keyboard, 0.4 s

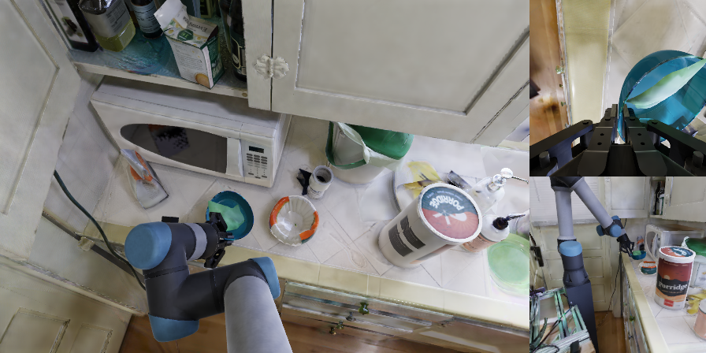R -88 797 265, 37 87 33, 8 -38 92, 5. Camera 883, 0 88 48, 100 0 0

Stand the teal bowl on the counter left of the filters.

> d6 f10 s11 i1 e1 x4
